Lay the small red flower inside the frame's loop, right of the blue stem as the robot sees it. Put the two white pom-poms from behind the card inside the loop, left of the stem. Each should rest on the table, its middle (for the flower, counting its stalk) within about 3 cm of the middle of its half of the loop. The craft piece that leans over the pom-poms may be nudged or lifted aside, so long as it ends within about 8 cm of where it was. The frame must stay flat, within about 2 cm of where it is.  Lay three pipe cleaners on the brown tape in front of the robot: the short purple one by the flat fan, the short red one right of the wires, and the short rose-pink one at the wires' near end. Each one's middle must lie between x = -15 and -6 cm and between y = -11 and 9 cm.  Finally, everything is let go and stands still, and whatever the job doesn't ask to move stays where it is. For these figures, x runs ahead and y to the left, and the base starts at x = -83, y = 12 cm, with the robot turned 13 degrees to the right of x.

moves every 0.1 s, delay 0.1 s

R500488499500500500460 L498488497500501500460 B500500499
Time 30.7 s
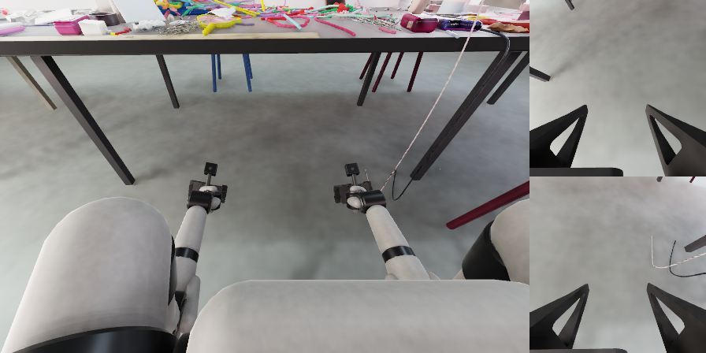C546 R581655384513566574598480501089e570602266 L440653384486564575597523499089e451602265

R498478497499501502460 L495476494500501499460
R499460497500501502460 L493459491500503498460
R500451495500501502481 L489451487499503499475
R500446494500501502500 L487445485499503499491
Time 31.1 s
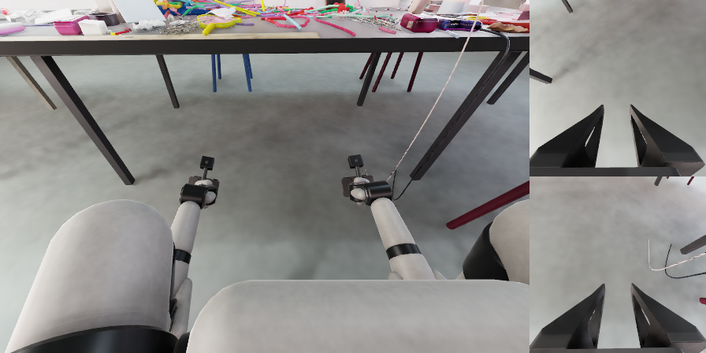C546 R581642384512565575598482500037e572602265 L439641381489565575598521496035e447602262

R501448493499502502500e499500502 L489446485499504498500
R500447494499502502500e497498507 L489446485499504498500
R498444496500501503500 L490446485499504499500
R495441498501500504500 L491445486499504499500
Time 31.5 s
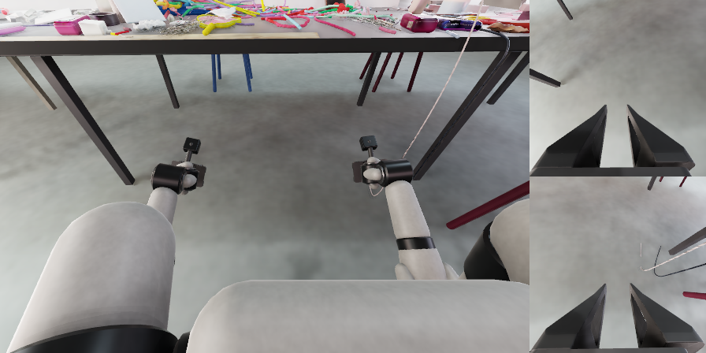C546 R583621380514567573598483497035e573601267 L435619375495567574598518490029e438598259

R496442498501501504500 L490444487500504499500
R496443498501501503500 L490441488501504499500
R495442498501501503500 L491442487500504498500
R496441497501501503500 L491442487499504498500
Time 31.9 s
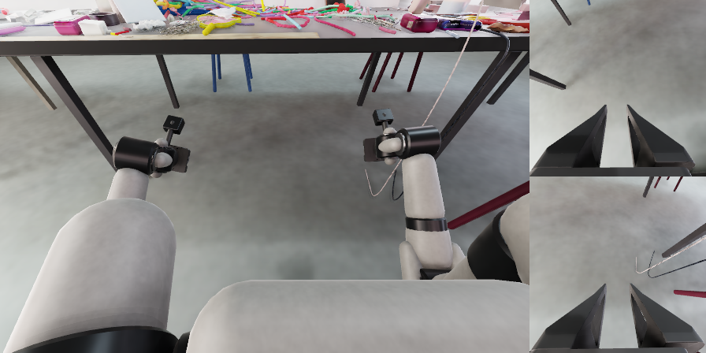C546 R583599379514567573599485494035e574596274 L431598369501568574598515485029e430592260

R496441499504499503500 L490441487500504499500
R499462497499500501500e511470506 L495463493
R506461497501500500500 L495462492500502500500
R498476496496501501500 L498476493e491465489
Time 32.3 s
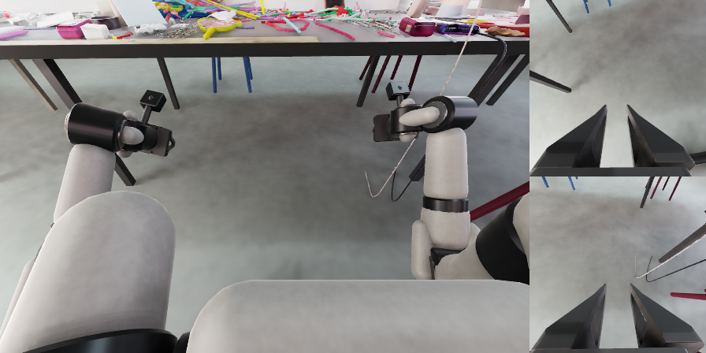C545 R585582383512563577599489494035e581591283 L431583368505568573597513481029e427585265

R500466496500499501500 L493459492500502499500e486457491
R498476496498500502500 L493471495
R497485496496502501500 L492484497
R499475496499500501500 L496474493499501499500
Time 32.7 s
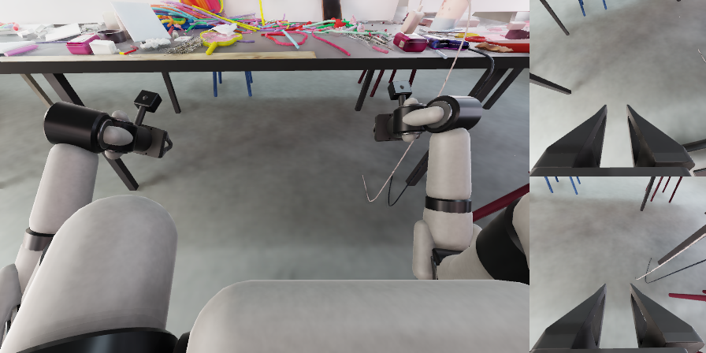C545 R584580381512563577599490493035e580589282 L429580365509568573596512477029e421581262

R494478495496500502500 L494476493
R498464497501499502500 L491457492501501500500e487456491
R498473497499500501500 L497472494e490460488
R497484496496502501500 L491482498
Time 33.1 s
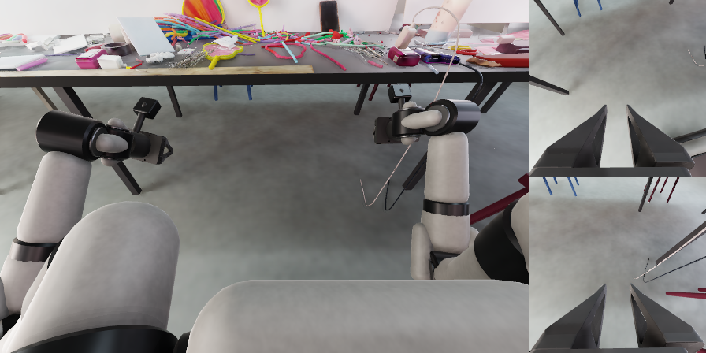C547 R586586375511563576599491493035e580595276 L430587357513568572596509474029e421586252

R498474497499500501500 L493473494499501500500
R495478496496501502500 L494476493
R498466497501499502500 L491457493500501500500
R498473497499500502500 L497473494
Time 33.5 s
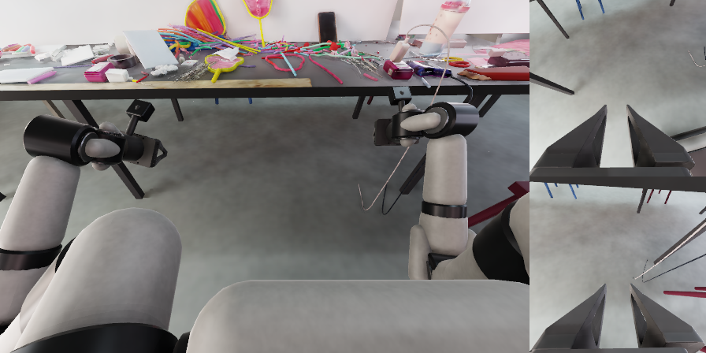C545 R586584375511564576599492493035e581593275 L428585353512569572596510474029e421580246

R497484496496501502500 L496482497e494464486
R497475496499500502500 L496472494500502499500e491458486
R495480495496501502500 L493476493
R498465497501499501500 L491459492500501500500
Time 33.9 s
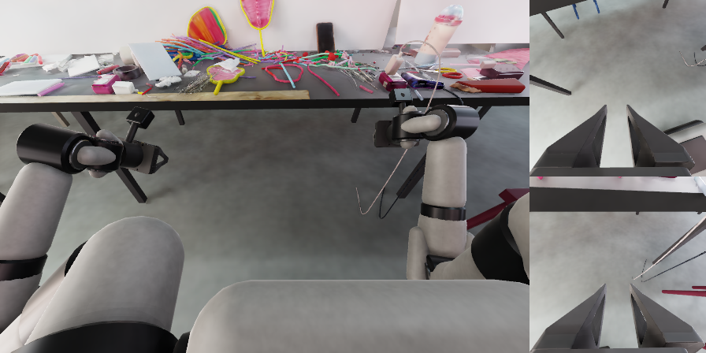C545 R588590376512564576599493490035e580598277 L428591356517569570595508470029e418583247

R497474497499500502500 L497474493
R496484496496501502500 L495482497e497465488
R497475496499500502500 L496472494500502499500e494460488
R496479496496501502500 L494477493
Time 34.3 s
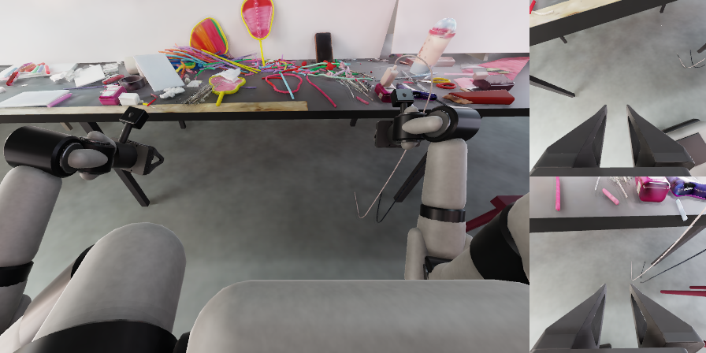C545 R588586377512564576599494490035e580594278 L427588355518569570595507469029e417577245

R498465497501499501500 L492459492500502500500
R497474497499500502500 L497474494
R497485496496501501500 L495482497
R498475496499500501500 L496473494499501499500
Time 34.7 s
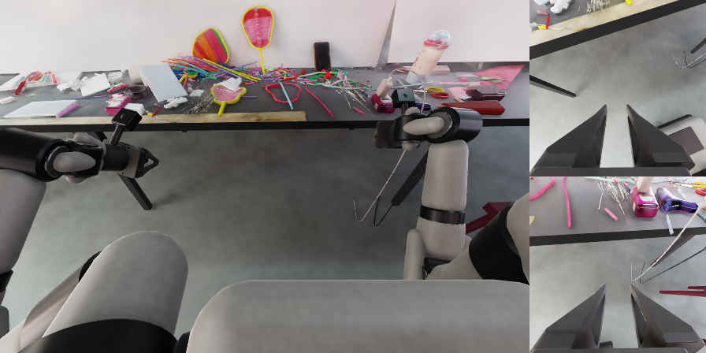C545 R586585379511563576599495489035e577594279 L423587353520569569594506467029e414574242

R496479496496501502500 L494474493
R498465497501499502500 L491457493500501499500e495459492
R496473497499500502500 L496473494e497462490
R498484496496501501500 L496483497
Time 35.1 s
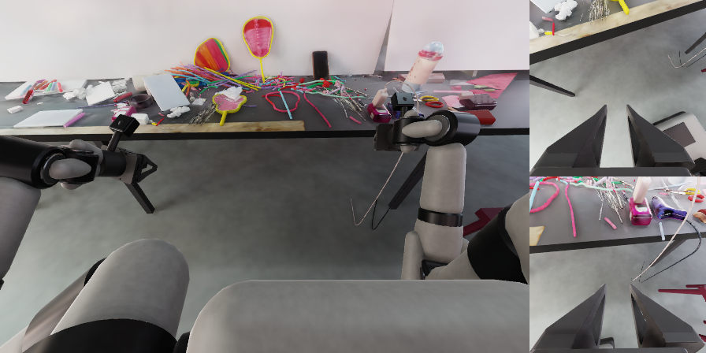C546 R587590372512564576599496488035e576598273 L422591347523570568594504465029e414577235

R498475496499500502500 L497474493500502499500
R496478496497501503500 L494475493
R498465497501500502500 L491457493501502500500
R495475497499499502500 L496473494
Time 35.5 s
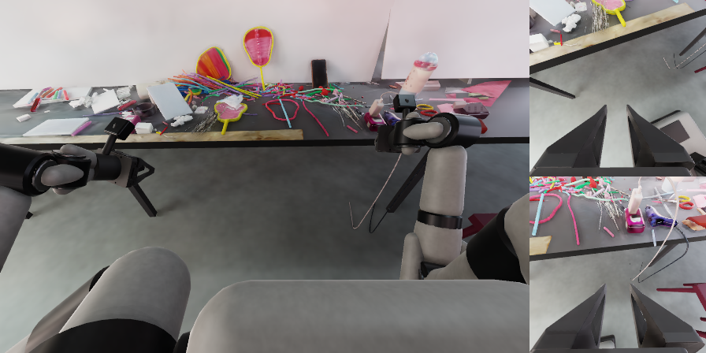C545 R584588375512564576599497487035e573596276 L418589348526569568593502462029e412573235

R496485496496500501500 L495482497
R498477496498500501500 L495473494499501500500e499465492
R497482496496501502500 L493474493e500464491
R498469497500500502500 L491458493500502500500
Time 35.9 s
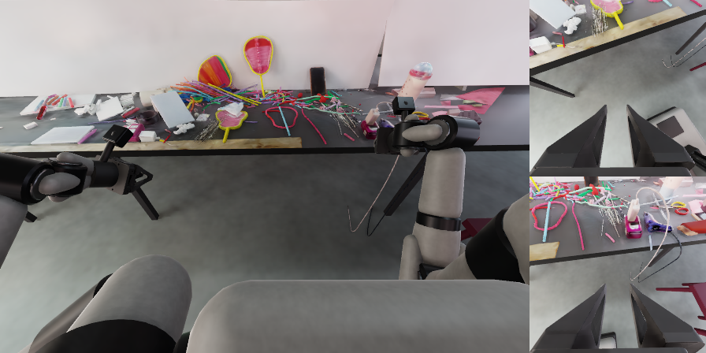C545 R587588374512565575599498487035e576596275 L419590345526570567592502462029e415572231

R497477496497501502500 L498474493
R498487496497501501500 L495475495
R496498497497500501500 L496480496500500500500
R495502498 L495481496
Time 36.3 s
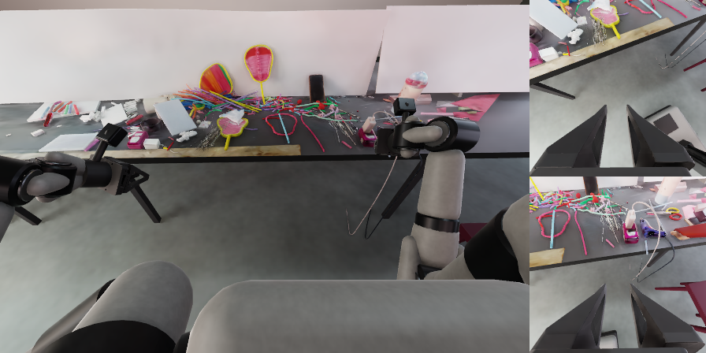C545 R585592375512565575599499485035e572599276 L417592344530570565591500458029e412573231

R496505498 L495484497500500500500
R497506498 L496490497
R497506498 L496490498
R497505498 L497491498500500499500
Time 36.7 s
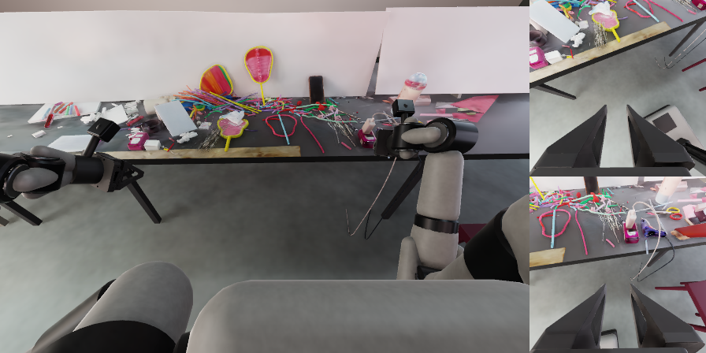C545 R585593375512565575599499485035e572600276 L416589343530570565591500458029e412573231

R497504499 L497490498
R498502500 L496490498
L497492498
L498495499
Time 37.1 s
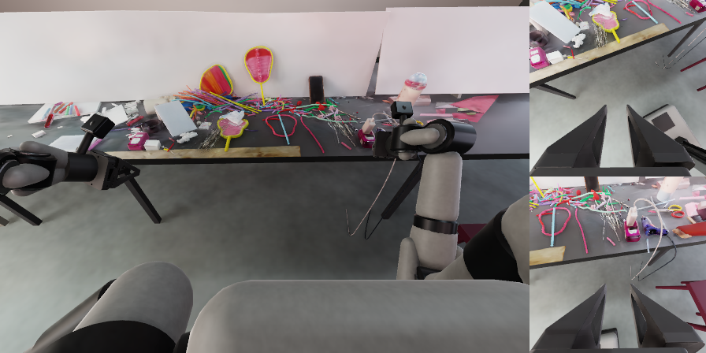C545 R584594375511566574599499486035e572600276 L415586342531570565591499458029e412572231

L498497500
L498497500
L498497500
L498497500
L499497500
L499498500
hold
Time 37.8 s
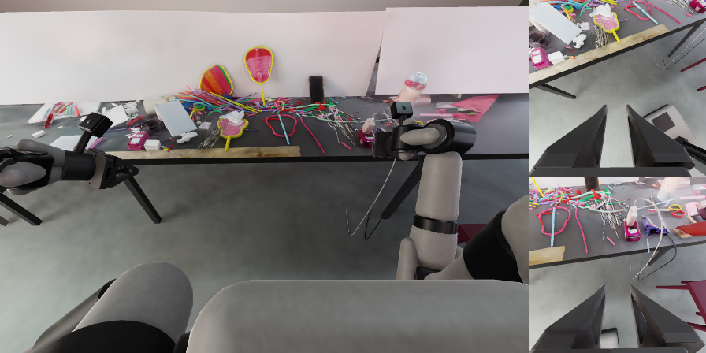C545 R584594375511566574599499486035e572600276 L414585342531570565591499458029e412572231

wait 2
B505501500
B510503500
B514504500
B517505500
B518506500
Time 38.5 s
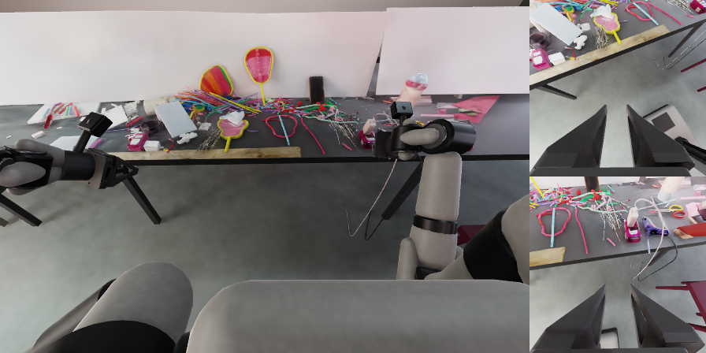C545 R587595374511566574599499486035e575601275 L417586340530570565591499459029e415573229

B518506500
B519506500
B519506500
B519506500
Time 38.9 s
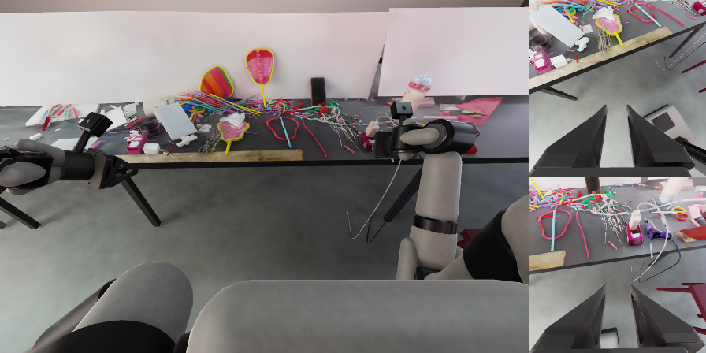C545 R592596375512566574599499485035e579601276 L422586343531570565591499458029e419573233

B519506500
B518506500
B518507500
B518507500
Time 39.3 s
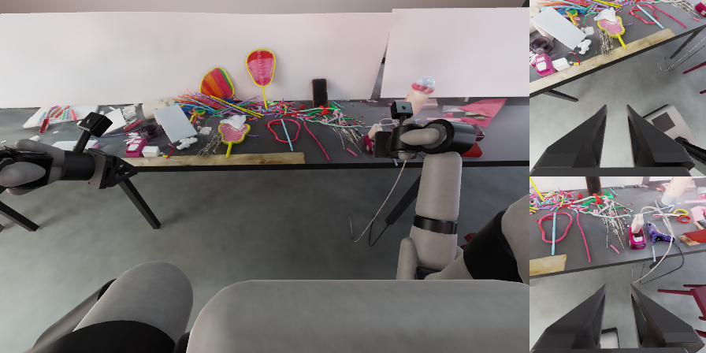C546 R591591373511566574599499486035e579596274 L421582339530570565591499459029e419568229

B518507500
B518506500
B519506500
B519506500
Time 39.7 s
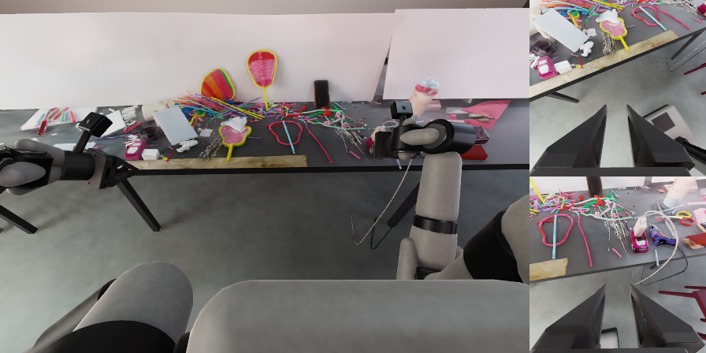C546 R589596372511566574599499486035e577601273 L419587339531570565591499458029e417573229

B519506500
B518506500
B518506500
B518506500
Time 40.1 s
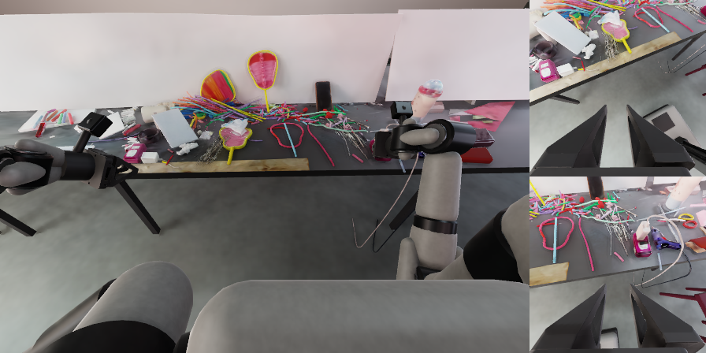C545 R587595376511566574599499486035e574600277 L417586342531570565591499458029e414573232

B518506500
B519506500
B519506500
B519507500
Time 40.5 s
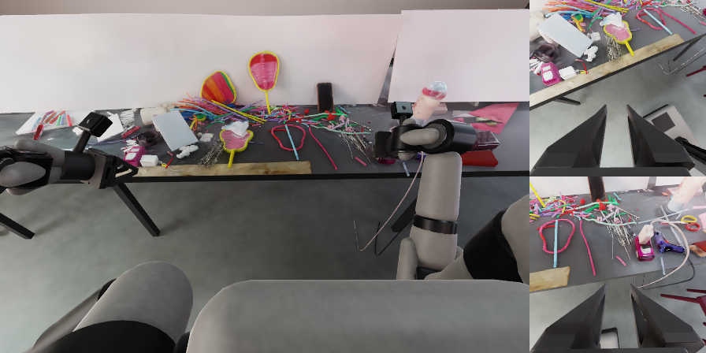C546 R586595372511566574599499486035e573601273 L416586338531570565591499458029e413573228

B518507500
B518507500
B518506500
B518506500
